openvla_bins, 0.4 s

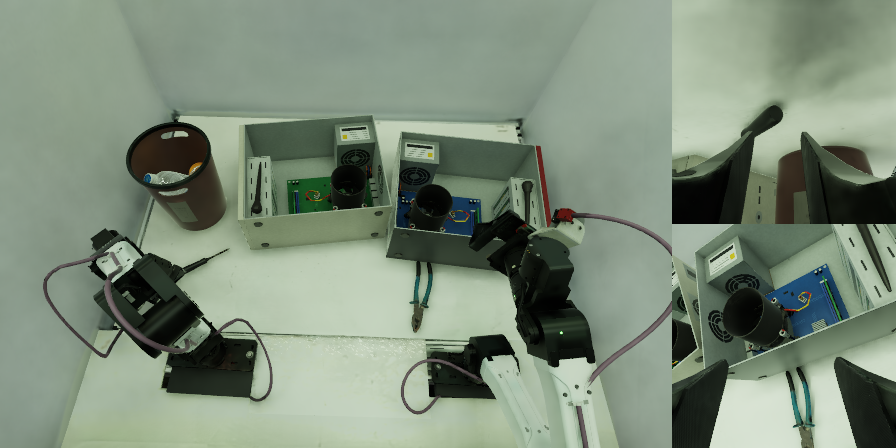R 323 27 795, 16 -61 78, 84 50 22, 88. L -411 121 1009, 3 34 94, -91 -37 17, 37. Camera 990, 0 -48 -88

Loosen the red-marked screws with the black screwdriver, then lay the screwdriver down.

128 128 128 128 128 128 255 134 114 124 128 155 178 110
